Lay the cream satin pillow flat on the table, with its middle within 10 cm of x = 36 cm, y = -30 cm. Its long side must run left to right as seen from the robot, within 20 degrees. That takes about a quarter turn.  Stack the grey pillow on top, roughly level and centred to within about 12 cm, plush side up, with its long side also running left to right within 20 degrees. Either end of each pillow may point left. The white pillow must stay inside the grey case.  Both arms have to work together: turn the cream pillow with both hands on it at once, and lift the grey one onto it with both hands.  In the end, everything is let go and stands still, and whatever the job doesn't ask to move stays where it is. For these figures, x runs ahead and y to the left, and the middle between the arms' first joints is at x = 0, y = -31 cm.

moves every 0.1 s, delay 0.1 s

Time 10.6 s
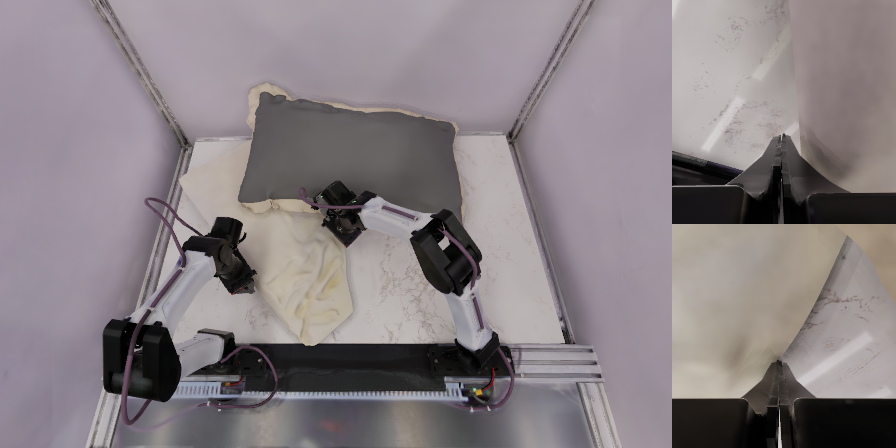C560 R488737367470593522569505572000 L424726330500598519583490556000

R492460475491517506500 L463481510501520505500
R492471471492515504500 L470488512499517504500
R488477466492513503500 L474493517498514503500
R485478466494513503500 L475494522499511502500
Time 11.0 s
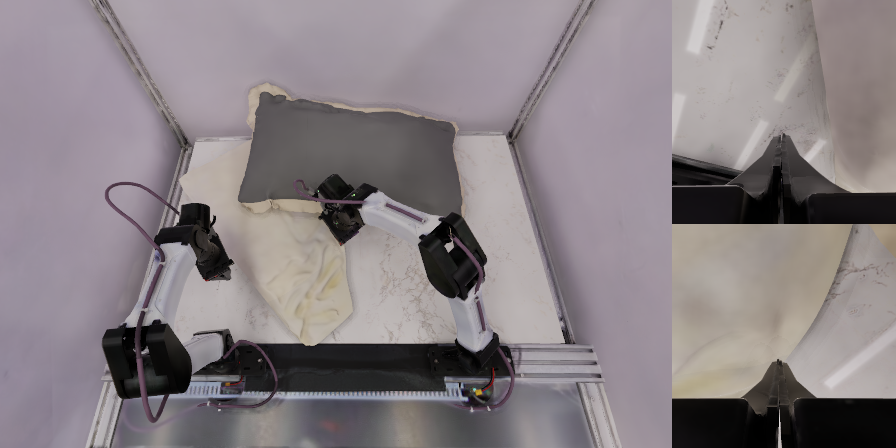C560 R485731361470594518577512562000 L412720337496597522589493544000

R483476468495513504500 L475494528500509502500
R488477478497511504500 L483496522501507501500
R488477478497511504500 L483495525502506502500
R488477479498512504500 L482494526503505502500
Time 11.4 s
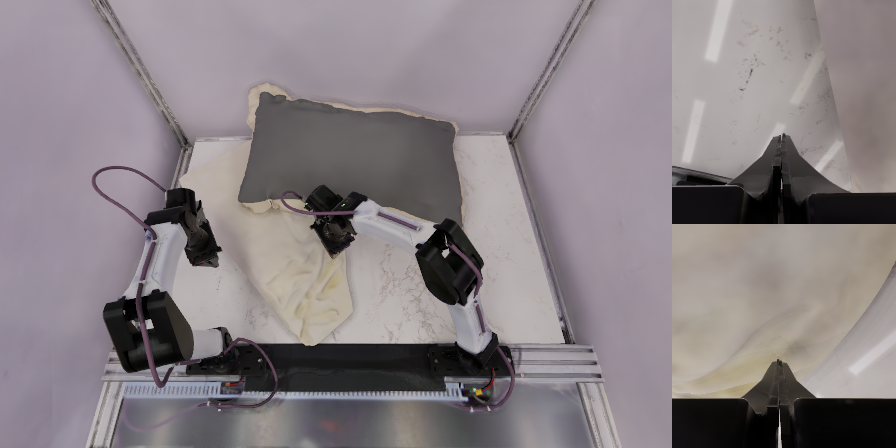C560 R480730352471594514582517555000 L405719345495597522592496539000

R484476474497512504500 L477493533503504502500
R487477478499510503500 L481495526503503502500
R487477479499511503500 L481495526503504502500
R489477480499512503500 L480495526503504502500
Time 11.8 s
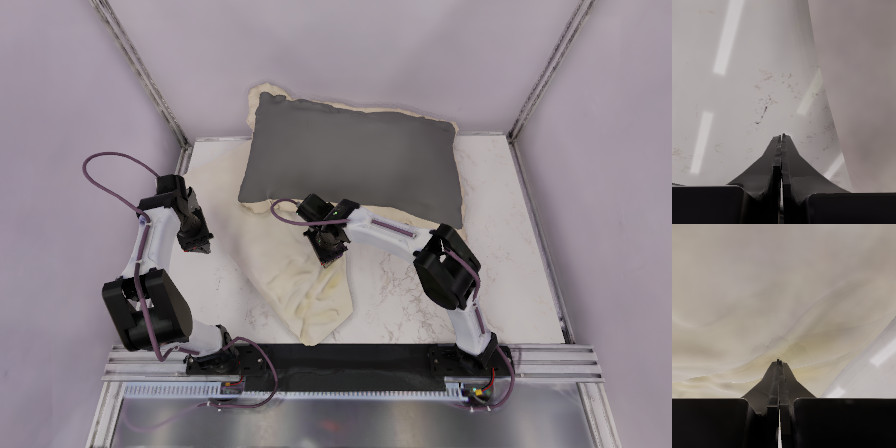C560 R475728344470595512585520549000 L398717354493597525593497537000

R487477477498513503500 L475493533503504503500
R489477482499511503500 L480495526502503502500
R489477481499511503500 L481496526502504502500
R489478481499512503500 L480495526502504502500
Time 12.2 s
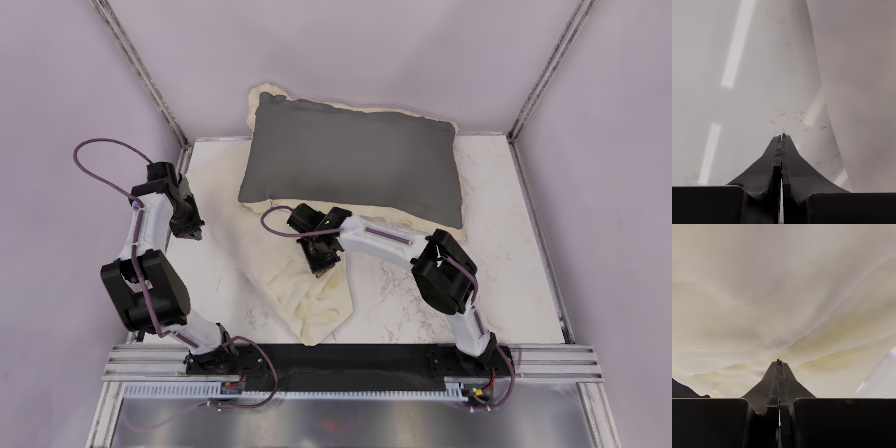C560 R470727338470595510588523542000 L391716364490596528594499535000

R487478477498512503500 L475493532503504503500
R489479481499510503500 L481496524502503502500
R488479483499511503500 L482497524502503502500
R488481484499512502500 L482497527503503502500
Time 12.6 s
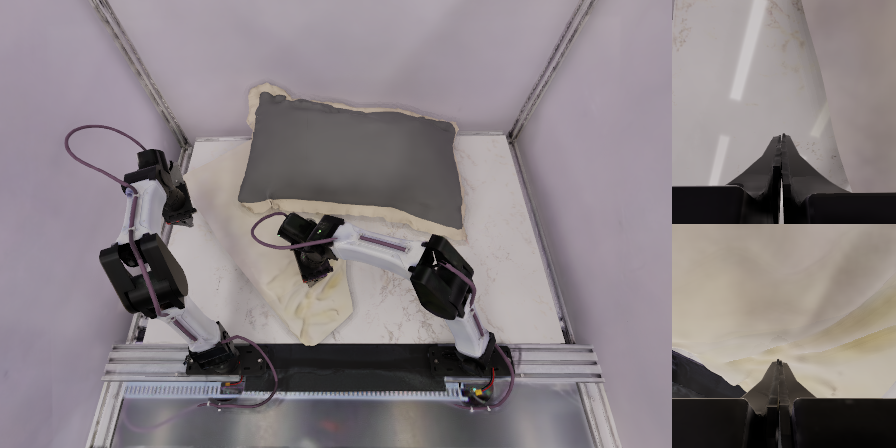C560 R465725330470595508590526536000 L384714373488594531594501533000

R486482481499512502500 L477496535504503503500
R490485485499510501500 L483499525502502502500
R491491486499510501500 L485502526504502502500
R491495490498510500500 L486503529505502502500
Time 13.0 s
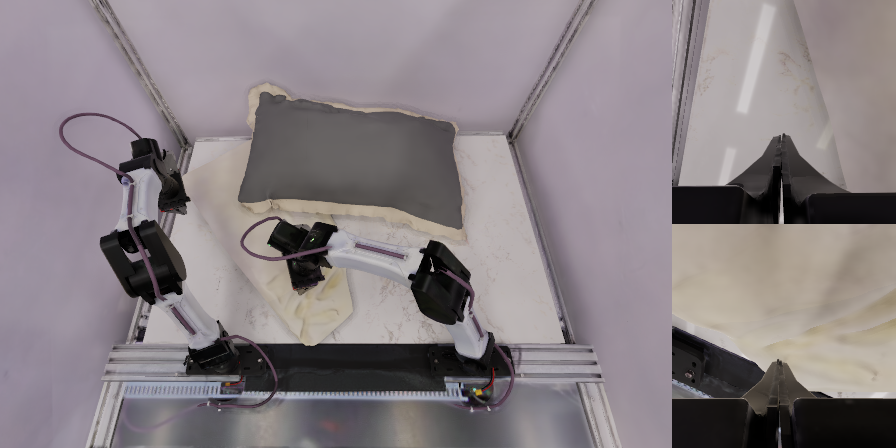C560 R460722324468594508591529529000 L377714382486593534595502532000

R487497489498511500500 L482502538508501503500
R489498491499508499500 L486501531506501503500
R489502491499508498500 L487503532507501503500
R490506493498508497500 L487503534508501503500
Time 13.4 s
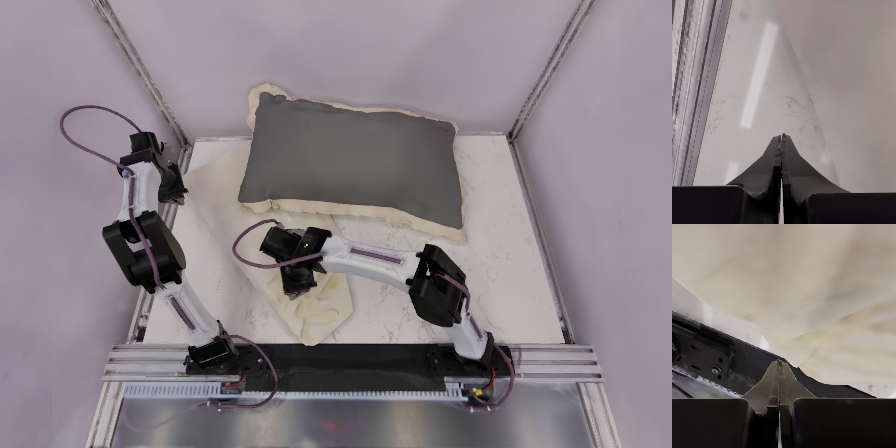C560 R456720321466594507592531524000 L373716392484591539595503531000

R487506493498509498500 L484503543511501504500
R491505495499508498500 L488504534509501503500
R491505493499508498500 L488504534509500503500
R490504493499508498500 L487502537509500503500
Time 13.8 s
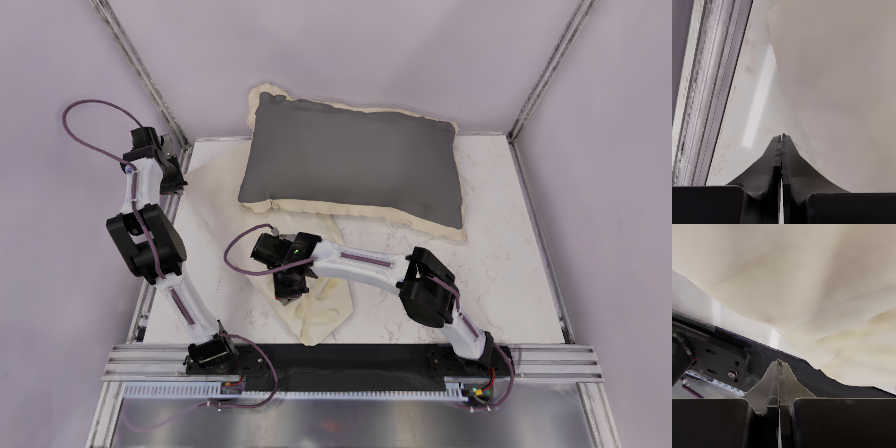C560 R451722318467594506593532518000 L369718402482587545595504531000

R486504493498509499500 L484501546511500504500
R491504494499507498500 L488502536509500503500
R491505494499508498500 L489504534509500503500
R490505493498508498500 L489503536509501503500
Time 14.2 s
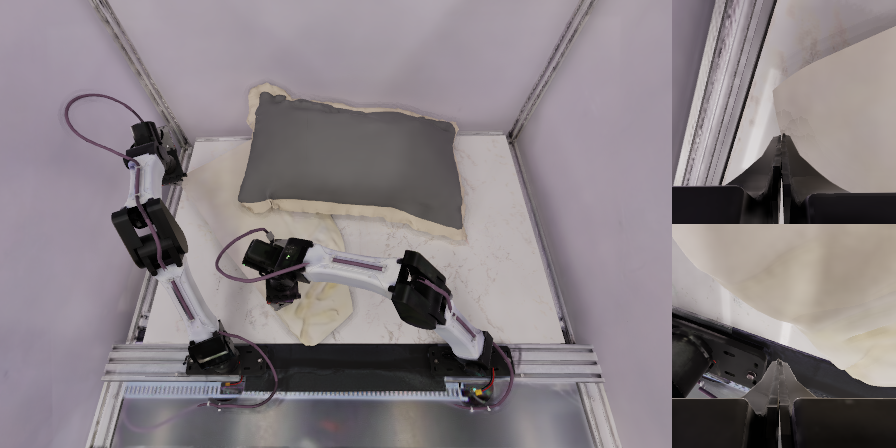C560 R446723315466594505593533514000 L365721412479583551595504532000

R487504493498508498500 L486500544512501503500
R490505494499507498500 L489500537510501503500
R493505494499507498500 L491502530508501502500
R496504495499506498500 L493500525507500502500
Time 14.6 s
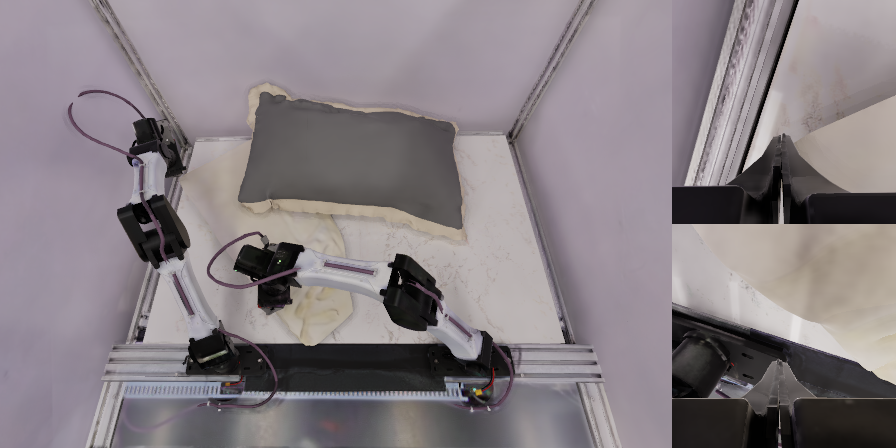C560 R442724313466594504594534509000 L361723422477578557595505532000

R495503497500506498500 L493497526508500502500
R495503498500505498500 L494498523507500502500
R497503498500505498500 L495499520506501501500
R500503499500505497500 L496498517505501501500
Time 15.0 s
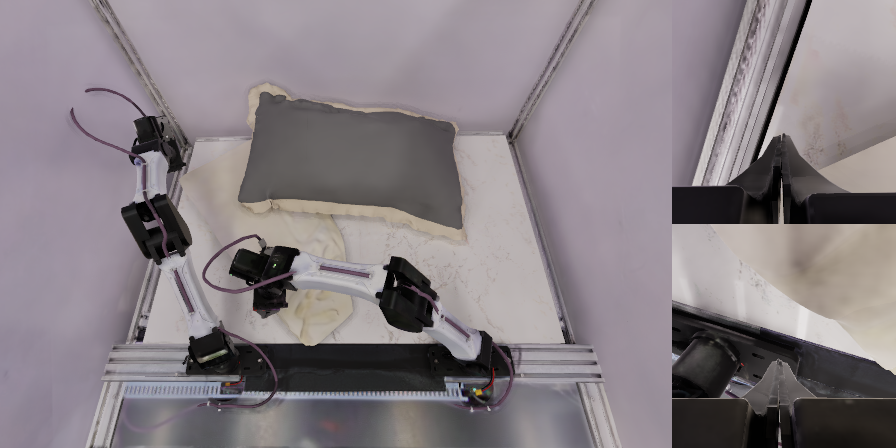C560 R439724311465594504594534506000 L358723429475575561594505532000

R501503499500505497500 L497497515505501501500
R500503500500504497500 L498497513504501501500
R500503499501504498500 L498497513504501501500
R500503499501504498500 L498498514504500501500
